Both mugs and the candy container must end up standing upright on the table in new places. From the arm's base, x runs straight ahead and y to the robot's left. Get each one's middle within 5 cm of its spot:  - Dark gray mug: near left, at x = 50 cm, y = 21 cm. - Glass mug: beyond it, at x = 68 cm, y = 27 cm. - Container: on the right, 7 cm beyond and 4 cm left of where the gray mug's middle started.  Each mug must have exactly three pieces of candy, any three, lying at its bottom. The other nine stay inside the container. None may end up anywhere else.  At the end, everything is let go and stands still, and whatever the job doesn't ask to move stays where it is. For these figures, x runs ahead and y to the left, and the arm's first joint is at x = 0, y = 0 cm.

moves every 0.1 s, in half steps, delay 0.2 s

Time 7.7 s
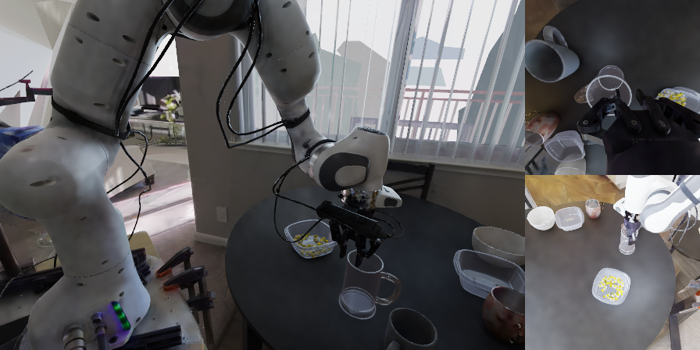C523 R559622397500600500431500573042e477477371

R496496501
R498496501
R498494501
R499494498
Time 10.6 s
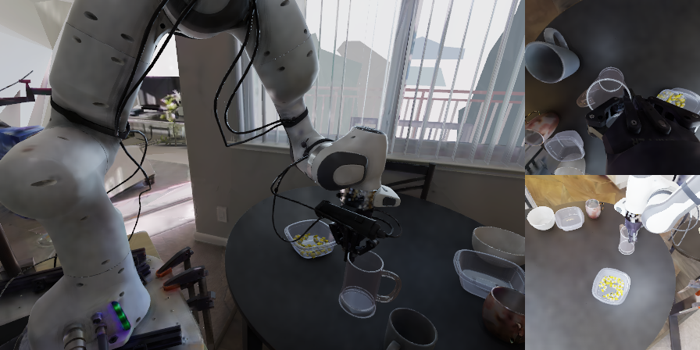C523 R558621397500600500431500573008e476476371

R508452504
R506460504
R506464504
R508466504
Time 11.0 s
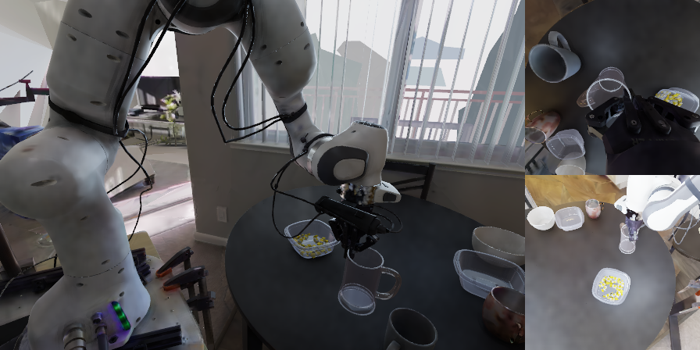C523 R558618397500600500431500573008e474475371

R508468504
R505476502
R503486503
hold
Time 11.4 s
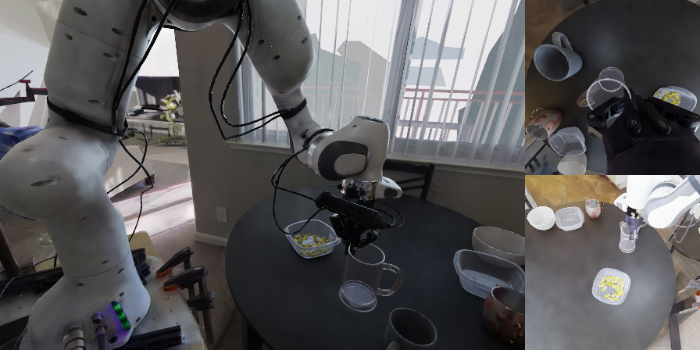C523 R558614397500600500431500572008e473474371

R500506500
R499508498
R501508497
R502506499
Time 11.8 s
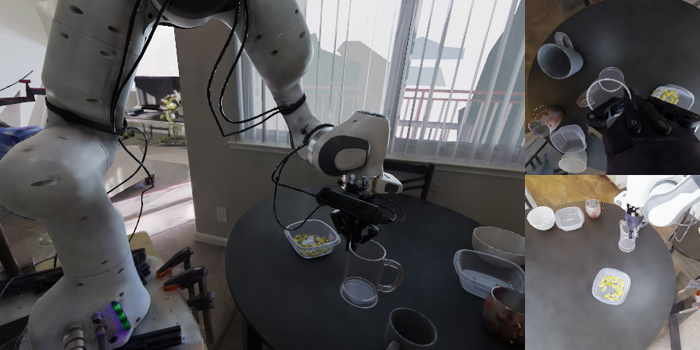C523 R558613397500600500431500572008e472473370

R504506501
R505504502
R505504502
R505504502
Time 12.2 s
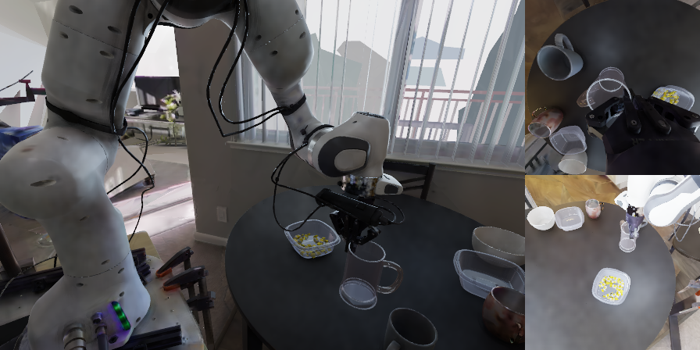C523 R558614397500600500431500573008e472473370

R505504502
R505504502
R507502502
R508500504
R508500504
R507500502
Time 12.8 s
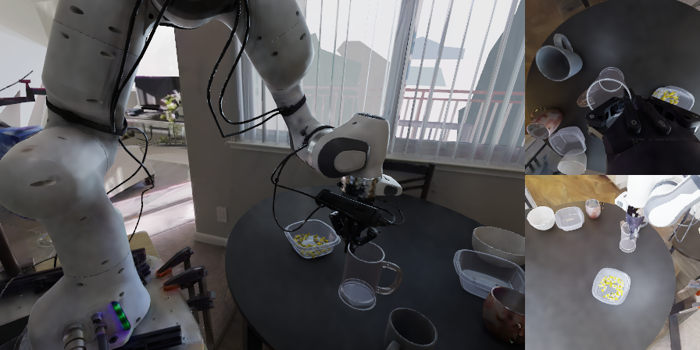C523 R558614397500600500431500573008e472473370

R505500502
R494488524
R484476544
R475462565
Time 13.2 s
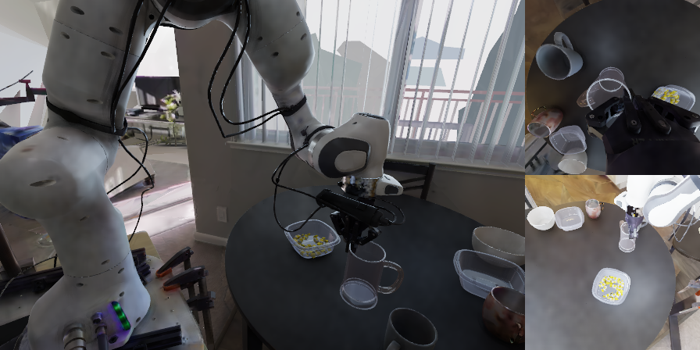C523 R558614398500600500431500573008e472473371

R466452576
R460444578
R455440576
R454442572
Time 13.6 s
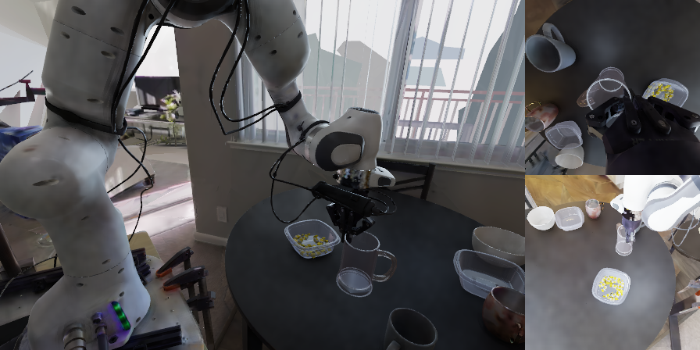C523 R557610409501600502431500573008e470472373

R455446570
R455454570
R455460570495500504493
R455466570495500504493
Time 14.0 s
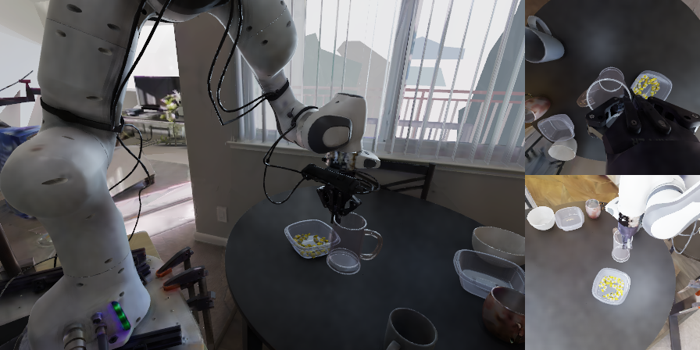C523 R552604422501600502431499573008e466470376

R456470571494500502493
R456476573494500502493
R456480573494500502493
R457484575494500502493
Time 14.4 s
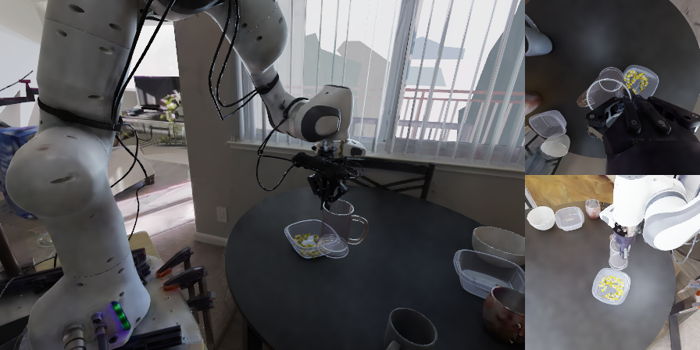C523 R547601435501600503432499573008e464470379

R459490575492498503493
R462494576492498503493
R465498579492498503493
R467500580494500502493
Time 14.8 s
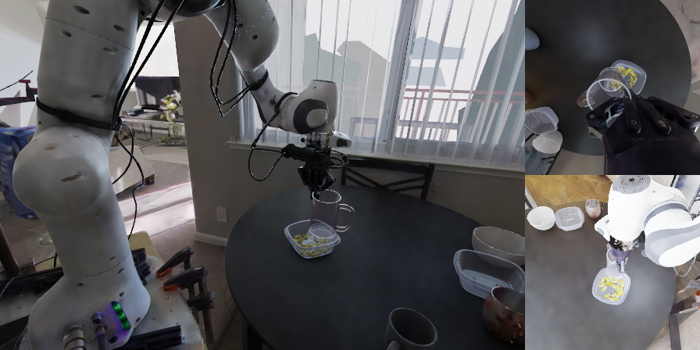C523 R541599447501600503432499573008e463470383

R467502580494500502493
R467502580494500502493
R467502580492500503493
R467502580492498503493
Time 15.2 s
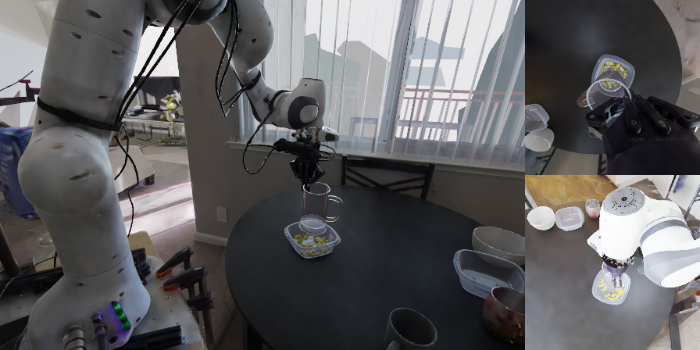C523 R536599461501600503432498573008e463472387

R467502580492498503493
R468502582492498503493
R467502580492500501493
R468504582492500501493
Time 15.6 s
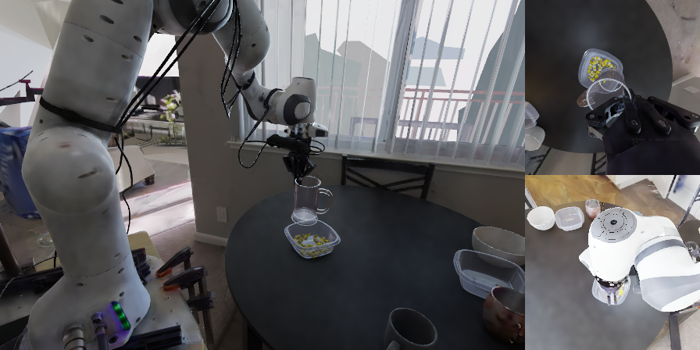C523 R530599474500600503432498573008e463475393

R468506582492500501493
R468512582492498501493
R470516581492498501493
R469524579492498501493
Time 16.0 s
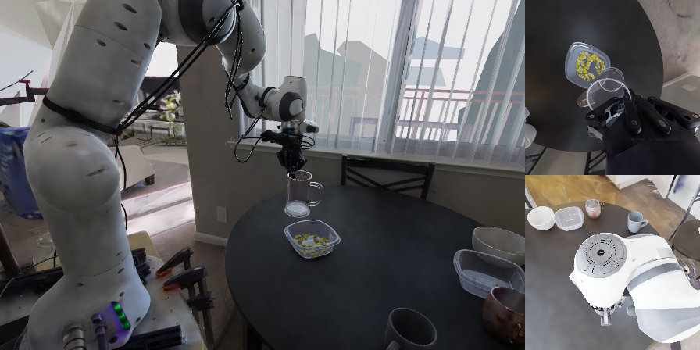C523 R525599487501600503432498573008e463480399

R471528579492500501493
R470536577492500501493
R472542576492498501493
R472550574492498501493
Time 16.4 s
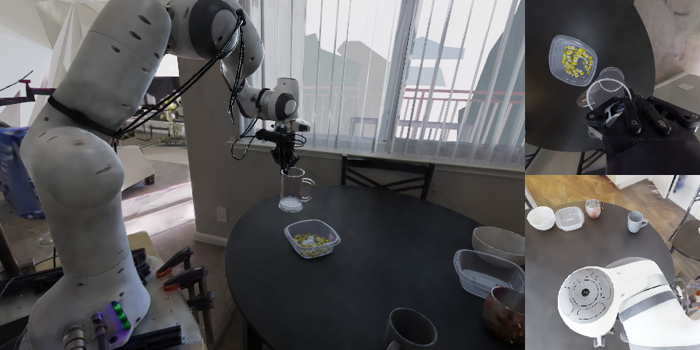C523 R521602499500600503432498573008e464486405

R474554573492498501493
R482542549492498501493
R485544542491498499493
R487542535491498499493
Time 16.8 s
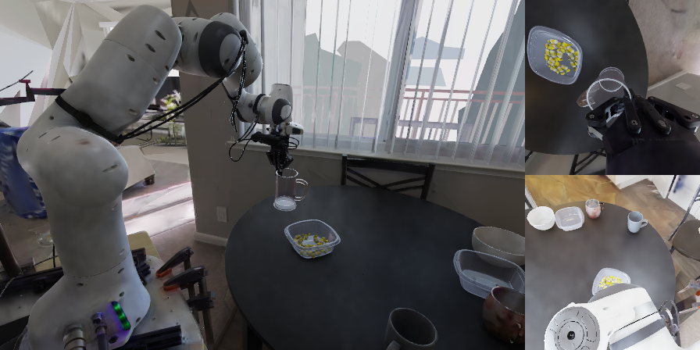C523 R516608511499600504432497573008e464494412

R488542530491498499493
R489532521491498499493
R490534512491498499493
R492532503491498499493
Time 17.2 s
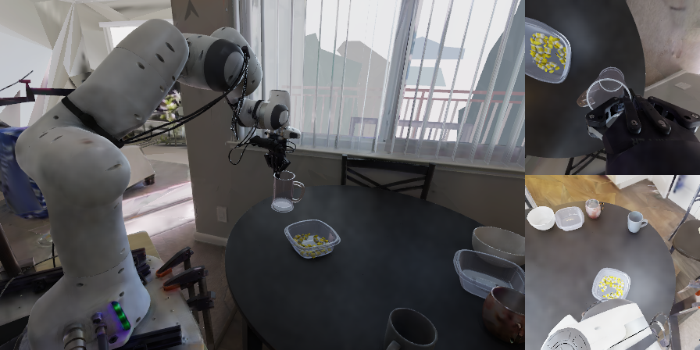C523 R515613516499600504432497573008e465500416

R493532498490498497493
R494530496490498497493
R492528496490498497493
R492528496492498496493
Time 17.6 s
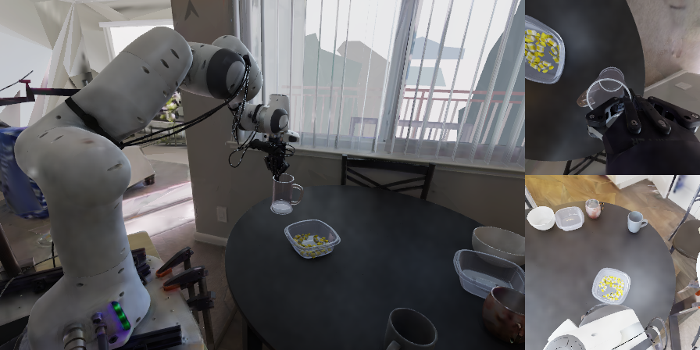C523 R515617518499600503432497573008e465504418

R493526498492498496493
R493526498492498496493
R495520498492498496493
R496516495492498496493
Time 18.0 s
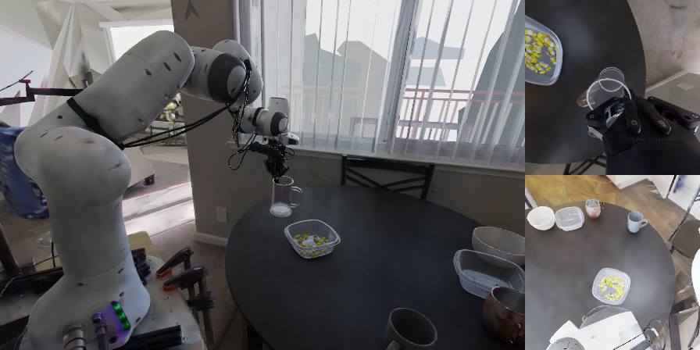C523 R514620518499600503432497574008e466506418

R496512495492498496493
R495510493492496496493
R495508493492496496493
R495508491492496496493
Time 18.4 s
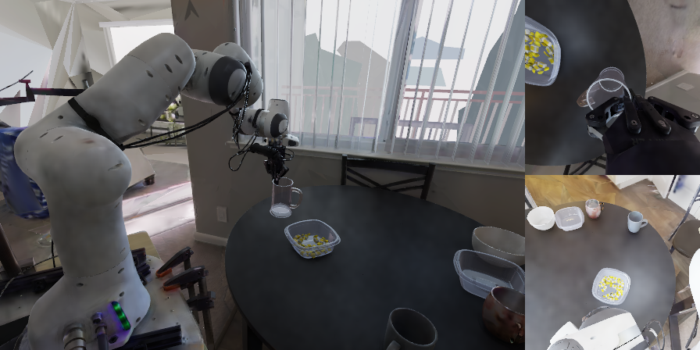C523 R515621519499600503433497574008e466507419

R495508491492498496493
R497506491495498498493
R497504492
R500504494
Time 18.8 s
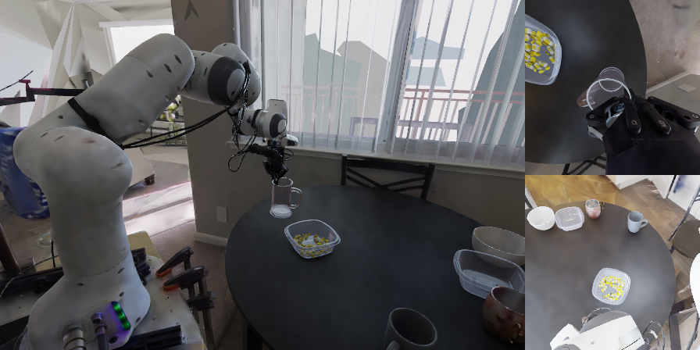C523 R514621518500600501431500573008e465507420

R502504493
R501502496
hold
hold
